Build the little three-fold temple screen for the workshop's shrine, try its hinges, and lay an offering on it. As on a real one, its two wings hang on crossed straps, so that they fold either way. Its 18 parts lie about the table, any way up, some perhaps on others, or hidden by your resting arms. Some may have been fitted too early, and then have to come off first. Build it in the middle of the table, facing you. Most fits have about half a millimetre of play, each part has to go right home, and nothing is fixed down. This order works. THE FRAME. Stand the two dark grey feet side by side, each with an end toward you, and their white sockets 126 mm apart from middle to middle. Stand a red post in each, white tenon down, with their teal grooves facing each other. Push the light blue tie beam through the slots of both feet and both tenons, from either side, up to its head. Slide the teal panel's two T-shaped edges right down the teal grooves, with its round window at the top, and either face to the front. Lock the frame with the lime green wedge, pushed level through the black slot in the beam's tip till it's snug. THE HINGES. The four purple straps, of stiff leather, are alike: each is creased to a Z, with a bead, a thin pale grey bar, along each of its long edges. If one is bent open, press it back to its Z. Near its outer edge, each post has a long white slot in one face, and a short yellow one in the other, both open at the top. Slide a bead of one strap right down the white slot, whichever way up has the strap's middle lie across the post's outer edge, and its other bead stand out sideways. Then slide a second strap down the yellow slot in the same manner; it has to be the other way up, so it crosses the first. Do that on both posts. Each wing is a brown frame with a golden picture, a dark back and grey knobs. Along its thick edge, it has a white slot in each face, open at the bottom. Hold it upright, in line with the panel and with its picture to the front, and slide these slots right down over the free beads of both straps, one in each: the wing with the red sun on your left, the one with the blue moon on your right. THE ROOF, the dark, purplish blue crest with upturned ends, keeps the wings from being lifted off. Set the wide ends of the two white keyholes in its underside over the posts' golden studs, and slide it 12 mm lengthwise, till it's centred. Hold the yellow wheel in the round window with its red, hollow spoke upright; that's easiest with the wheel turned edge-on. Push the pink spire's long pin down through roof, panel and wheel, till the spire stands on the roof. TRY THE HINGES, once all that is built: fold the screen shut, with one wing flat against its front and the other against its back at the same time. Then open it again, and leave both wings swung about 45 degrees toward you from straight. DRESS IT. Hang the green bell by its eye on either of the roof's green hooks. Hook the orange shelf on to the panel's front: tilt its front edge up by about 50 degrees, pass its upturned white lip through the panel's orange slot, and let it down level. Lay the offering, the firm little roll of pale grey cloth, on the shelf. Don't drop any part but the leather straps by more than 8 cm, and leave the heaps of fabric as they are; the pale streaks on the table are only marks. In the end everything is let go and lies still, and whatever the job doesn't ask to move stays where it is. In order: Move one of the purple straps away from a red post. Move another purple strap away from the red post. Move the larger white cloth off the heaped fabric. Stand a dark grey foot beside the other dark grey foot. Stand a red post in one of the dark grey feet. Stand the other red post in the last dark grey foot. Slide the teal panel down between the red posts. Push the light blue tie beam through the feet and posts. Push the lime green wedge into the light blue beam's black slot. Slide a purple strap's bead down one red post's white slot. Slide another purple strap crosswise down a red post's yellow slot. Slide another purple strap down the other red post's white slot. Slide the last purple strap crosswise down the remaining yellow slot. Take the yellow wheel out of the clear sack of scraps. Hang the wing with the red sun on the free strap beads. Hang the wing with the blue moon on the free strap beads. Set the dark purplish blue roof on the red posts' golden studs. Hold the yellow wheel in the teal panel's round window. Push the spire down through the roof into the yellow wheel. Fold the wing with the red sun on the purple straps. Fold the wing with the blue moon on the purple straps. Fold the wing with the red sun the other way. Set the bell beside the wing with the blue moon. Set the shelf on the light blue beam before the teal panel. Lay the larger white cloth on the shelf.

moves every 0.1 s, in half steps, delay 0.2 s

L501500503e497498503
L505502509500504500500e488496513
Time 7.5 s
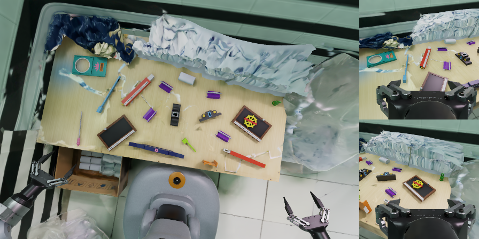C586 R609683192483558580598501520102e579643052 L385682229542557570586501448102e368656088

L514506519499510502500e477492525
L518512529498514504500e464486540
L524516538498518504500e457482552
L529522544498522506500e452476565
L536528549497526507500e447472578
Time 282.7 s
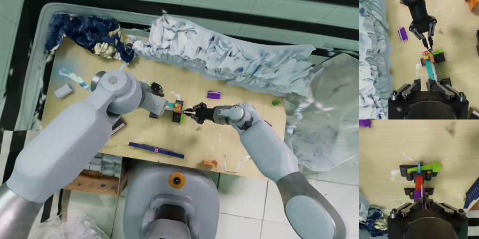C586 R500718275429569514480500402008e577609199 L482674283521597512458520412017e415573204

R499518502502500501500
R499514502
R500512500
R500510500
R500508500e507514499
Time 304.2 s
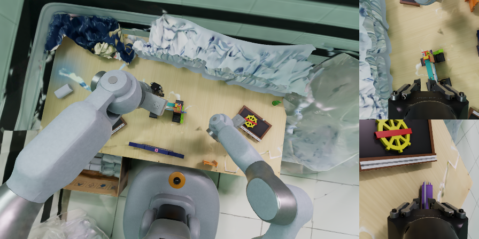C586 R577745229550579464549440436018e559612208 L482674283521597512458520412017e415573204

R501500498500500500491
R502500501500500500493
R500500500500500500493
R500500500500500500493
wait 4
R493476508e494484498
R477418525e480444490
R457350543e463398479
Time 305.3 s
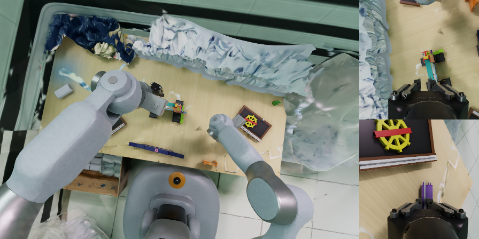C586 R576744228550579464549440436008e558608207 L482674283521597512458520412017e415573204

R445314549e454376464
R450324538e455386458
R468378521e469422466
R487446510e485464483
R497486501
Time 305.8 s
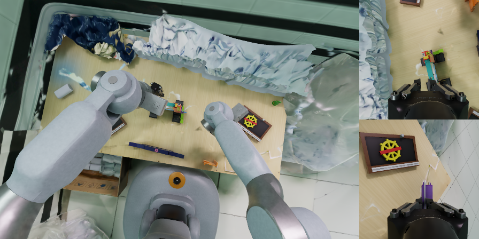C586 R565707236550579464549441436008e551590202 L482674283521597512458520412017e415573204

hold
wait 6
R488502497501504507493e513496495
R458502496508518529493e547488480
R420490506516534556493e590478459
R389456528524546574493e621474437
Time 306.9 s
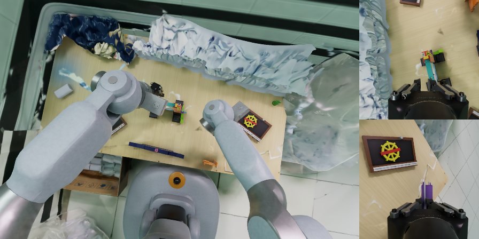C586 R561706235540584463551446433008e556585197 L482674283521597512458520412017e415573204

R370412553530550586493e633480418
R376370572535548588493e631488406
R400342576534544581493e616498405
R433346563527534565493e589506420
R466392540518520540493e555508449
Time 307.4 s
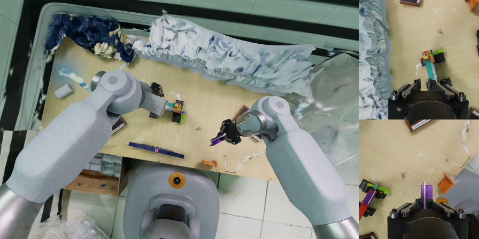C586 R530681248459590486535501406008e581582181 L482674283521597512458520412017e415573204

R489454517508506516493e522504479
R496490505
hold
hold
hold
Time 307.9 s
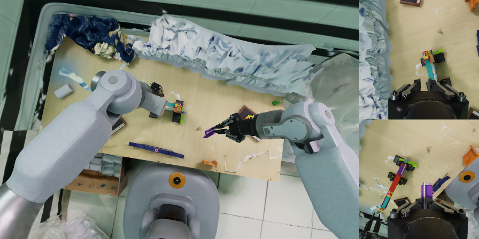C586 R526667253443582497526514405008e591584173 L482674283521597512458520412017e415573204

R488504508500502506493e501508507
R453514520495506522493e505532524
R416524537491512544493e510564545
R398532554487520559493e513594557
R407536568484528565493e516614556
R430536577482534566493e515622549
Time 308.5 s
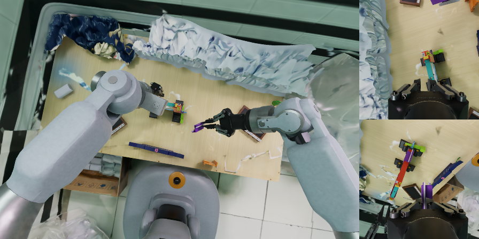C586 R510669261421562500512516402008e593594179 L482674283521597512458520412017e415573204

R457538580482536560493e511618537
R483538569484532545493e508598523
R498528542489522526493e505562509
R501512518496510509493e504526502
R500500504
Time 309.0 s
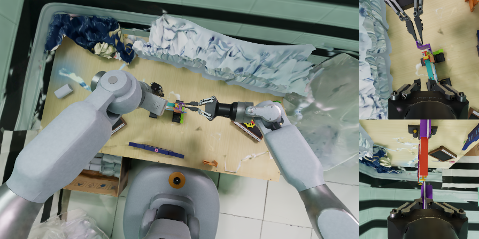C586 R500676279404522519480501402008e595617188 L482674283521597512458520412017e415573204

hold
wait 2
R504504500
R504508500499502497493
R504506500
hold
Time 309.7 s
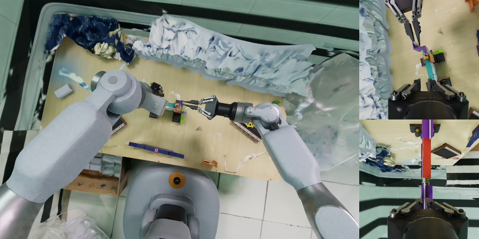C586 R500677280405522521478501402008e595620188 L482674283521597512458520412017e415573204

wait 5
R500502500
hold
R500506500
R500508500
R500510500
R498510499
R498510499
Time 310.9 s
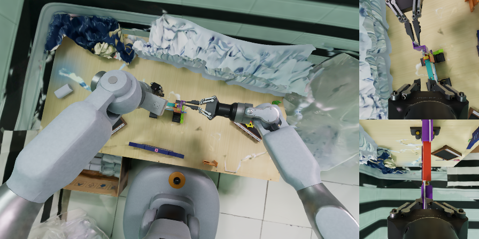C586 R501678279405522521478501402008e596620188 L482674283521597512458520412017e415573204

R499510502e505516498
R501508503e506514496
R502500505
hold
hold
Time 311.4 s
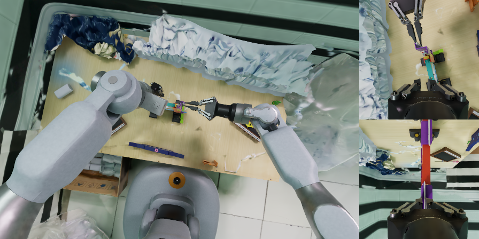C586 R500680279405522521479501402008e596622188 L482674283521597512458520412017e415573204

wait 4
R500500500500500500504
R500502500500496500500
R500510500
R500518500
R499522497
R499524497
R499526497e499522502
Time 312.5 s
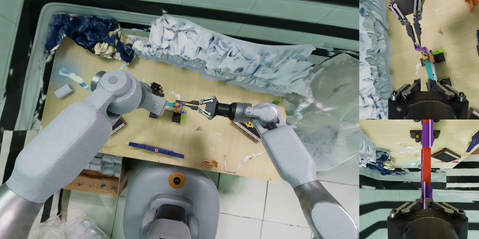C586 R501682279404522520480501402008e595624189 L482674283521597512458520412017e415573204

R502528496499500502500e502524501
R501516498
R501514498
R500512500
R501514498
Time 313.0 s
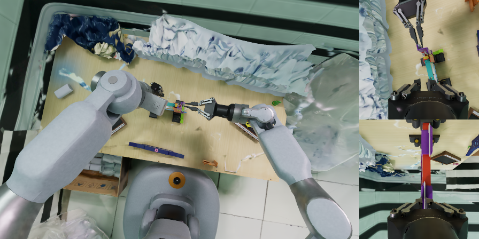C586 R501687279404521520479500402008e595628189 L482674283521597512458520412017e415573204

R499508497
R499508497
R500510500
R501512498
R499514497
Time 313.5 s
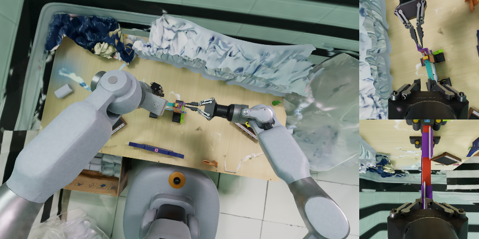C586 R501689279404521520479500402008e595629190 L482674283521597512458520412017e415573204

R499512497
R499506497
R499502497
hold
R500502496
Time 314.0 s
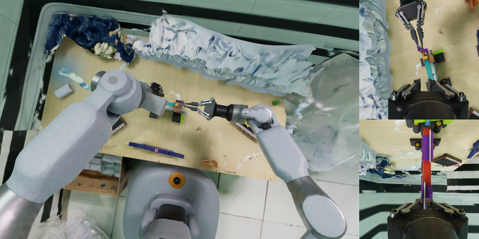C586 R501691279404521520480500402008e594630190 L482674283521597512458520412017e415573204

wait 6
R500502500501498498500
R499502502500496496500
R499520502501498498500
R499536502
R503542499497500501500
R502530501
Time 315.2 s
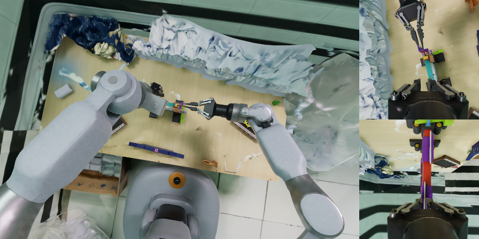C586 R501694279404522519481501402008e593631191 L482674283521597512458520412017e415573204

R501522503
R499518502
R499514502499502502500
R499512502
R499510502
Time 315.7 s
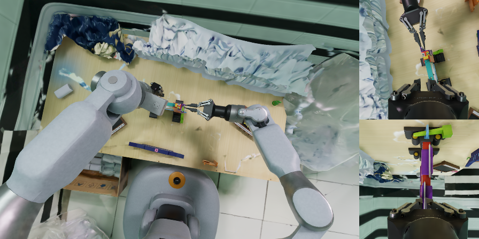C586 R501700279404522518481500402008e591636193 L482674283521597512458520412017e415573204

R499508502
R499504502
R499504502
hold
R499504502
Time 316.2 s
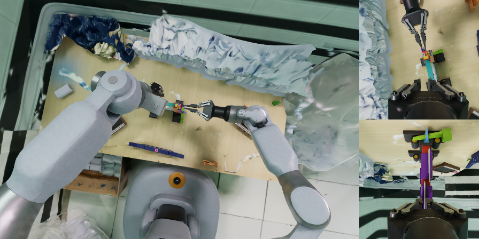C586 R501703279404521519481500402008e591637193 L482674283521597512458520412017e415573204

R499504502
hold
hold
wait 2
R500502500500500500514
R500500500500500500510
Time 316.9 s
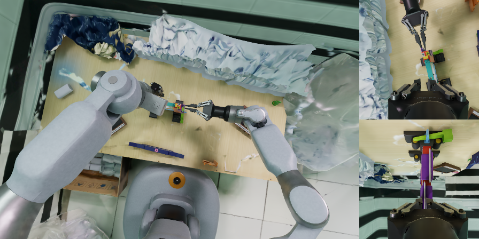C586 R501703279404521519481500402008e591638193 L482674283521597512458520412017e415573204

R503498499500500500506
R504496500
R516494498
R524492495
R527492498
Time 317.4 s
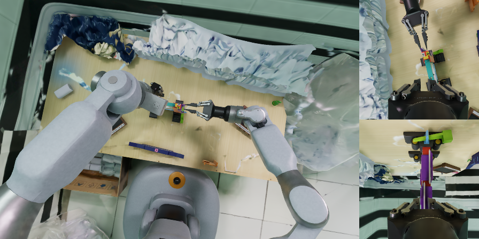C586 R502703279404521518481500402017e591638193 L482674283521597512458520412017e415573204

R520492498
R516492498
R515492500
R513492501
R511492500
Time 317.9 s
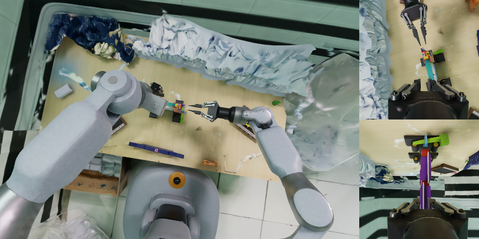C586 R507703278404521519481500402017e593637191 L482674283521597512458520412017e415573204

R513492501
R513492501
R508492501
R506494502
R503494503
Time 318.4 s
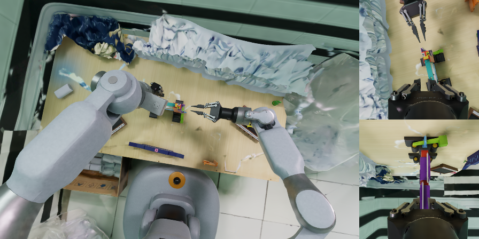C586 R509702277404521519481500402017e594637190 L482674283521597512458520412017e415573204

R501494503
R501494503
R501496503
R500496500
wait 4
R503496503e500496500
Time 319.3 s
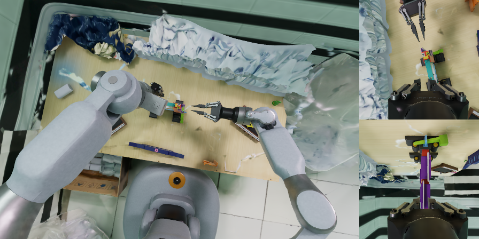C586 R509701277404521519481500402017e595635190 L482674283521597512458520412017e415573204

R511484511501506498500e505482498
R524470521502512496500e510460491
R539454527500516496500e514442486
R556442533500522496500e517426479
R573432538500530496500e522412468
R592428535498534495500e524404456
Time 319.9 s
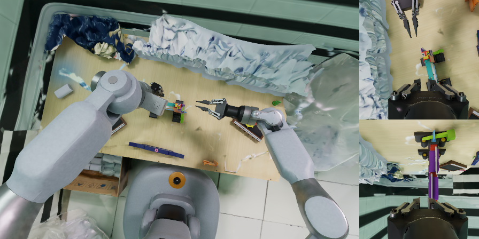C586 R517692284408522531468501405017e597625186 L482674283521597512458520412017e415573204

R608424531498540495500e523400443
R628420526497548497500e524398430
R644422513496552500500e522402418
R660428500494556504500e520412409
R668438484493560508500e518422402
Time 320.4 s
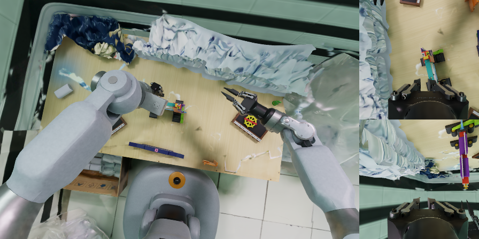C586 R547673293428525565433499426017e603603171 L482674283521597512458520412017e415573204

R669448467493560512500e516434396
R663462450491558516500e514448396
R654480435491558518500e512462397
R634494425491554522500e510474401
R610508420490548524500e509484409
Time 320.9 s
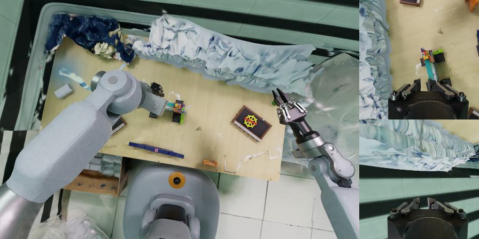C586 R591661286471524593405485474017e607588148 L482674283521597512458520412017e415573204

R590520422489542521500e507492419
R565524429489534521500e506498431
R544524440492526519500e505502446
R527520455495520513500e503504460
R513514473496512509500e503504477
